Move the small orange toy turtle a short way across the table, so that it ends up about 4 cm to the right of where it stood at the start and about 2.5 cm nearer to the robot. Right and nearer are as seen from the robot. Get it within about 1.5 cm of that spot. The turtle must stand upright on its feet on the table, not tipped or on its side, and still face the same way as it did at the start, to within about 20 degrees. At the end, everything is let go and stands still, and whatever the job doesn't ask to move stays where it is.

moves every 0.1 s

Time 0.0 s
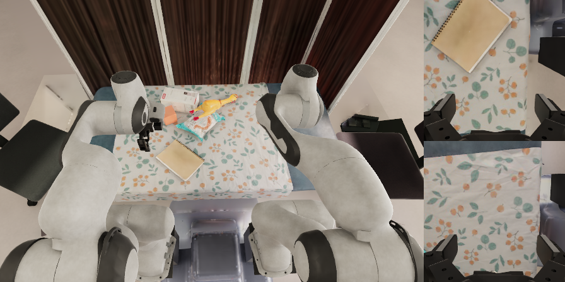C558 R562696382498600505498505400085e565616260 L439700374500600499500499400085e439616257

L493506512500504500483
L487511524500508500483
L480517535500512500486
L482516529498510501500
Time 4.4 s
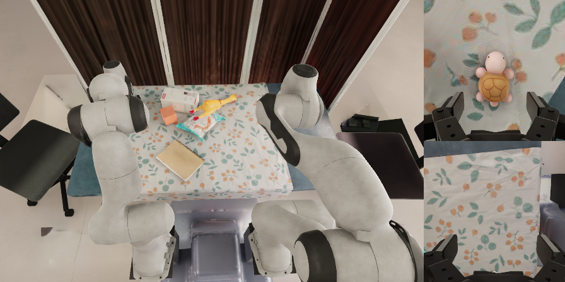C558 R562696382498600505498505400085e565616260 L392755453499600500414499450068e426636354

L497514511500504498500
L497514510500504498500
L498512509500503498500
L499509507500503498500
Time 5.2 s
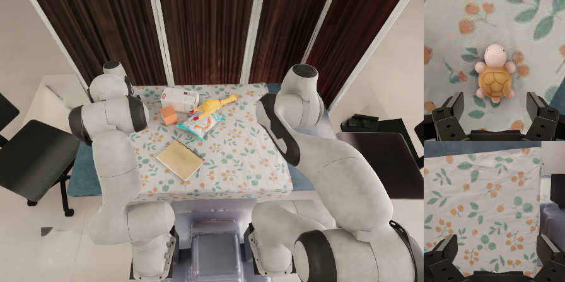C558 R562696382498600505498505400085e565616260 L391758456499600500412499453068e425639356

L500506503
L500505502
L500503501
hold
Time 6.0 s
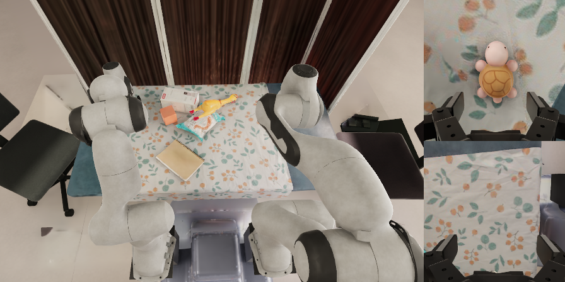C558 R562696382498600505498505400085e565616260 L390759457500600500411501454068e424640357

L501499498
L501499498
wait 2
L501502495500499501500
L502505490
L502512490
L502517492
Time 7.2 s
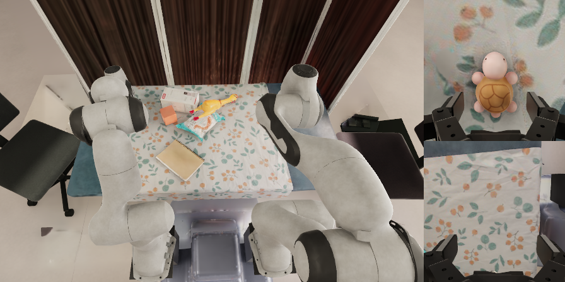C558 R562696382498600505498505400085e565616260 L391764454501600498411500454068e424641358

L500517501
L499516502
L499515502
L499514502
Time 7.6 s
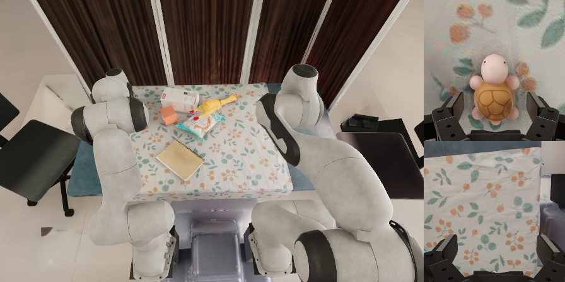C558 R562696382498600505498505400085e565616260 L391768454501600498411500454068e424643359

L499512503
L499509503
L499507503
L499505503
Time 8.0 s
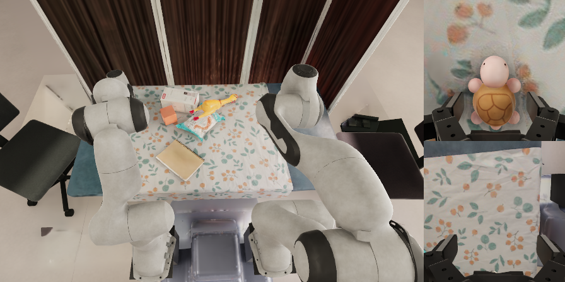C558 R562696382498600505498505400085e565616260 L391769453501600498411500454068e424644359

L499504503
L499504503
L499504503
L499504502
L500503500
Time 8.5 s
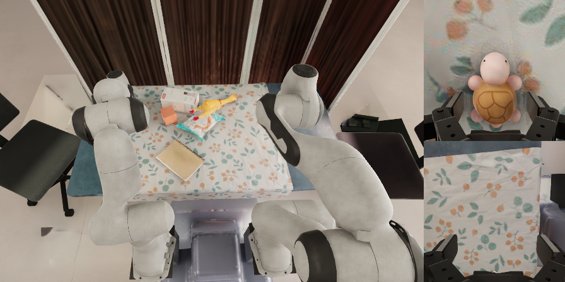C558 R562696382498600505498505400085e565616260 L391770454500600500411500454068e424644360

hold
hold
hold
hold
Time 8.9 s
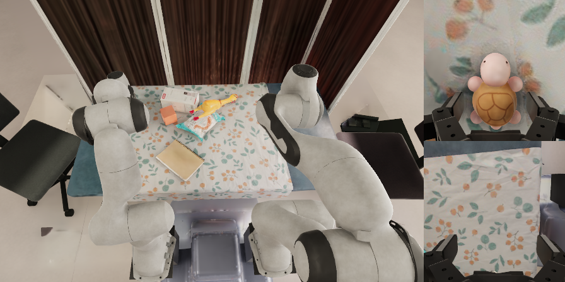C558 R562696382498600505498505400085e565616260 L391771454500600500412500453068e424644360

hold
L500499500500500500460
L500499500499500500460
L500499500499500500460
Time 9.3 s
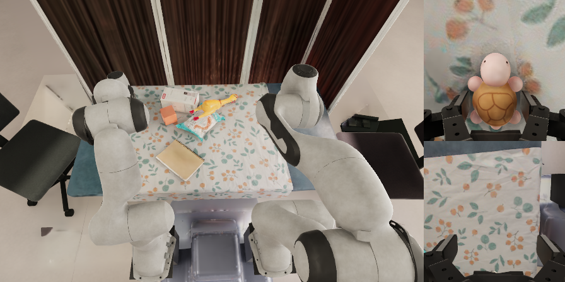C558 R562696382498600505498505400085e565616260 L391771454500600500412500453051e424644360

L500499500499500500460
L500499500499500500460
L500499500499500500461
L500499500499500500461
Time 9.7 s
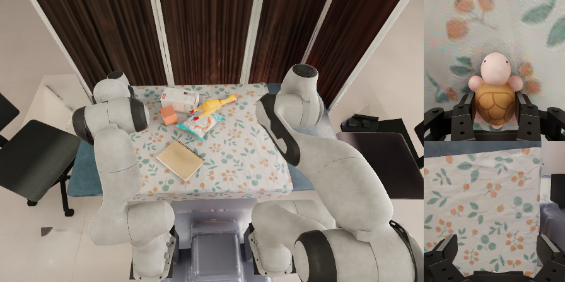C558 R562696382498600505498505400085e565616260 L391771454500600500412500453039e424644360

L500499500499500500461
hold
hold
hold
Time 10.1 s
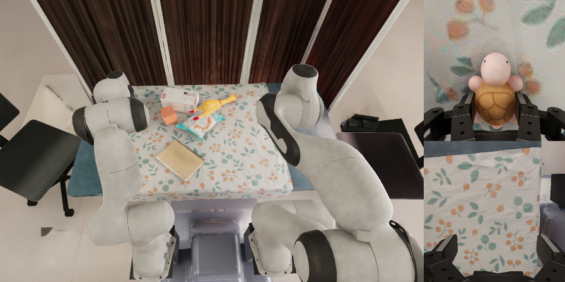C558 R562696382498600505498505400085e565616260 L391770454500600500412500453039e424644360

hold
L499490500
L499480500
L499481500
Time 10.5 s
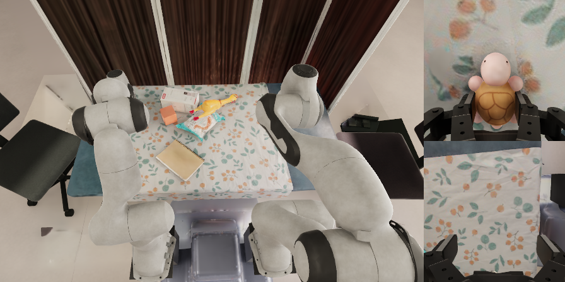C558 R562696382498600505498505400085e565616260 L391769455500600499412500453039e424644359

L499484499
L499491498
L499496497
L499498496
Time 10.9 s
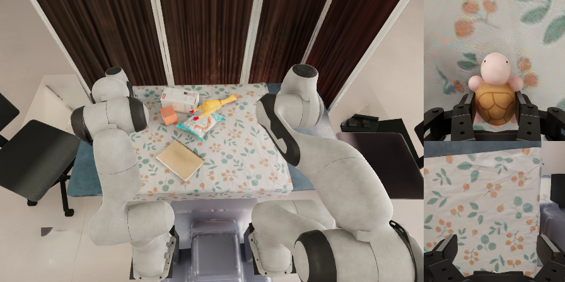C558 R562696382498600505498505400085e565616260 L391766455500600500412500453039e424643359

L499499496
L499499497
L499499497
L499499497
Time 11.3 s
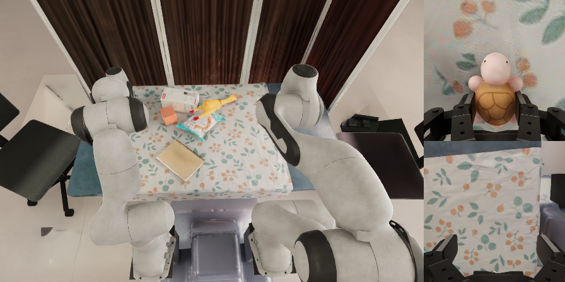C558 R562696382498600505498505400085e565616260 L391766455500600499412500453039e424642358

L500499497
L500499498
hold
hold
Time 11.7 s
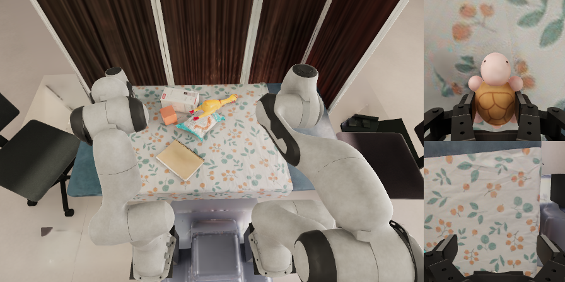C558 R562696382498600505498505400085e565616260 L391765454500600499412500453039e424642358

hold
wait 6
L510501496
L518501491
L523500487
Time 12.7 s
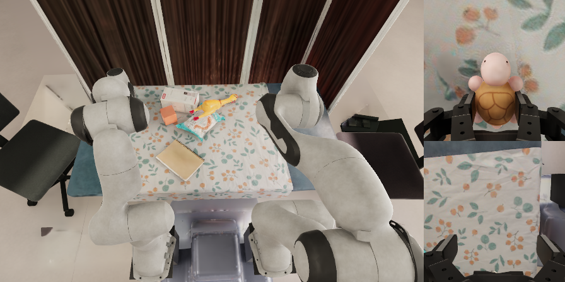C558 R562696382498600505498505400085e565616260 L394766453500600499412499453039e425641358

L522502487
L518503488
L513505489
L510505491
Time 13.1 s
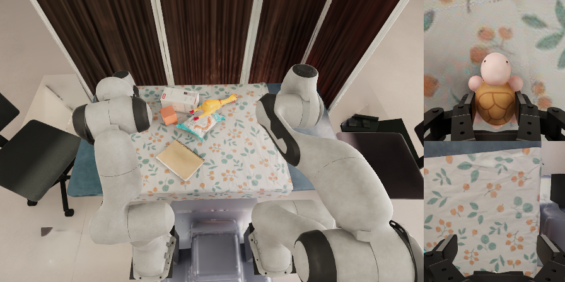C558 R562696382498600505498505400085e565616260 L399768450500600499412499453039e427639357

L508505493
L507504494
L505505496
L504506498
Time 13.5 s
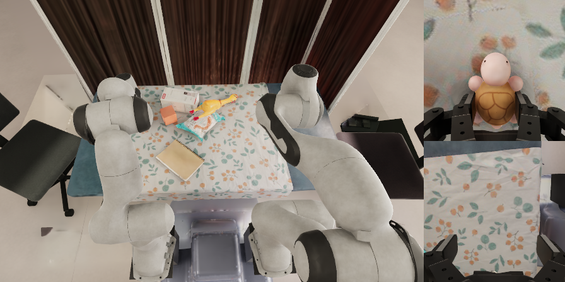C558 R562696382498600505498505400085e565616260 L401770449499600499412499453039e428639357

L503505499
L502503500
L502502501
L502502502
L502502502
L502502502
L502502502
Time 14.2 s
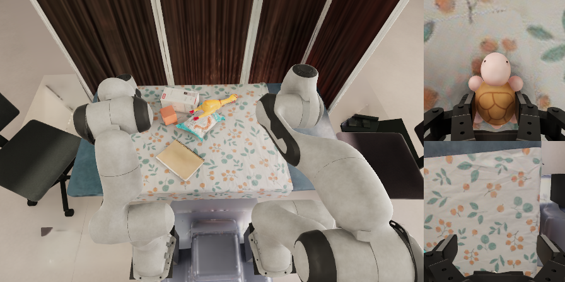C558 R562696382498600505498505400085e565616260 L401770448499600499412499453039e428639357

L501502501
L500502501
L499502501
L499502501
L499502501
L499501501
hold
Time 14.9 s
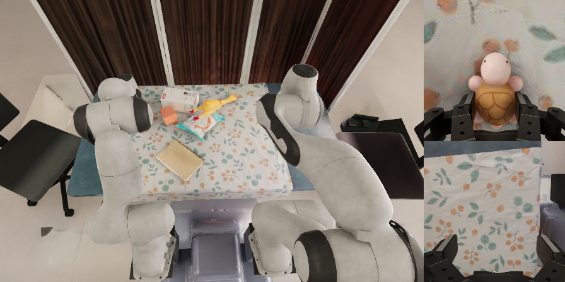C558 R562696382498600505498505400085e565616260 L402770448500600499412499453039e428639357

hold
hold
hold
hold
hold
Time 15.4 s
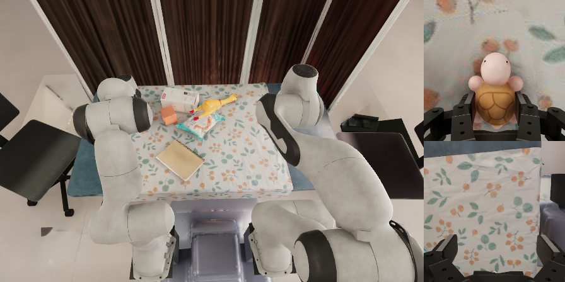C558 R562696382498600505498505400085e565616260 L402771448500600499412499453039e428639357

L500500501500500500529
L500500501500500500529
L500500501500500500529
L500500501500500500522
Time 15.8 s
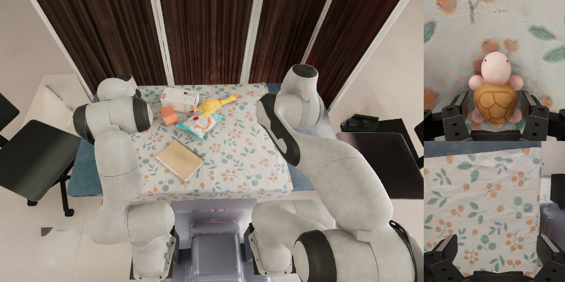C558 R562696382498600505498505400085e565616260 L402770448500600500412500453059e428639357

L500496501500500500513
L500493500
L500475500
L500457499
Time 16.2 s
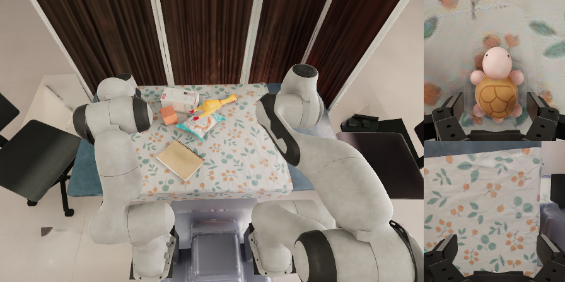C558 R562696382498600505498505400085e565616260 L401768450499600501412500453068e428638356

L501436496
L501421493
L501437490
L501460488
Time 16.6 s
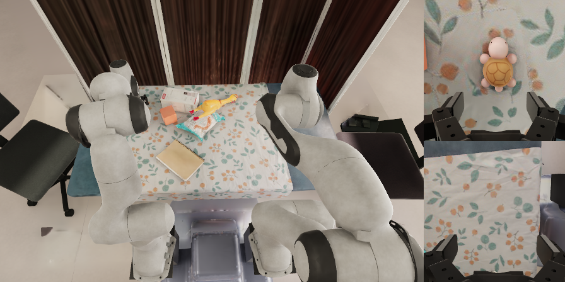C558 R562696382498600505498505400085e565616260 L401750452499600502412500453068e428631350

L502483487
L502498487
L502501489
L502499492
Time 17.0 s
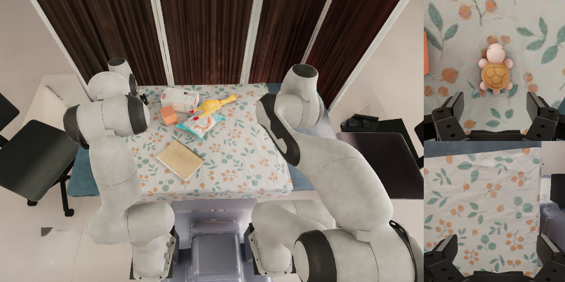C558 R562696382498600505498505400085e565616260 L401749449500600500412500453068e429630348

L501496496
L501494499
L501495500
L501497500
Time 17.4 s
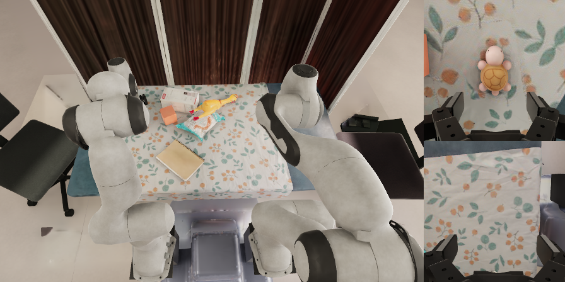C558 R562696382498600505498505400085e565616260 L401747449500600500412500453068e429629347

hold
hold
L501502501
hold
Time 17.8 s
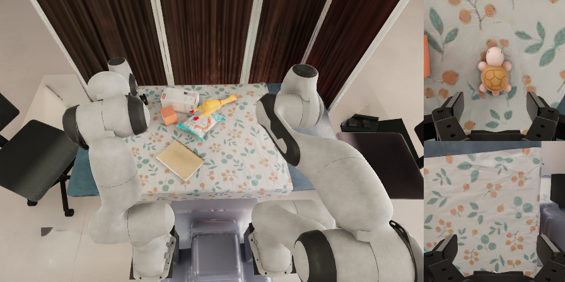C558 R562696382498600505498505400085e565616260 L402747448500600499412499453068e429629347

hold
L499501502
L499501502
L499501502
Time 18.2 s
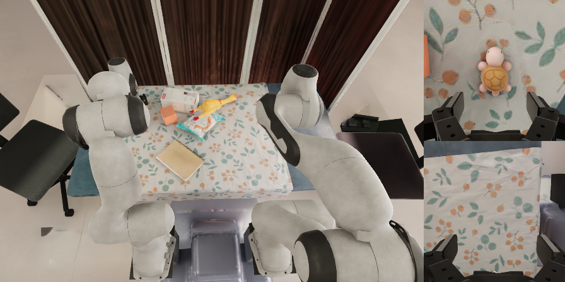C558 R562696382498600505498505400085e565616260 L402747448500600499412499453068e429629347

L500501502
L500501502
L500501502
L500501502
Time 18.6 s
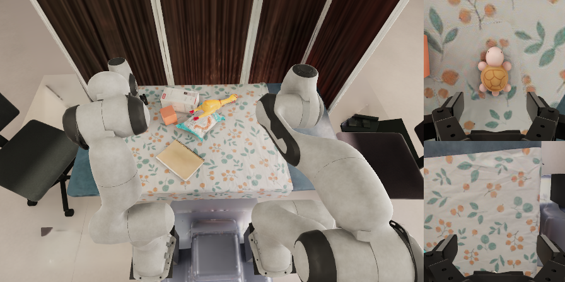C558 R562696382498600505498505400085e565616260 L402747448500600499412499453068e429629347

L500501502
L500501502
L500501502
L500501502
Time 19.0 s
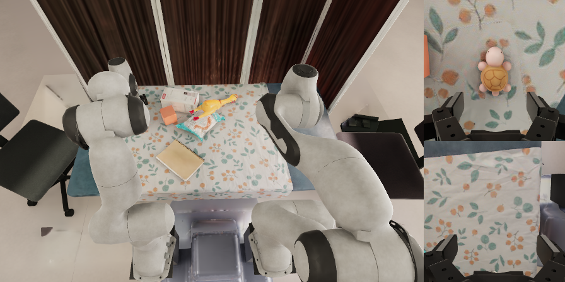C558 R562696382498600505498505400085e565616260 L402747448500600499412499453068e429629347

L500501502
L500501502
L500501502
done
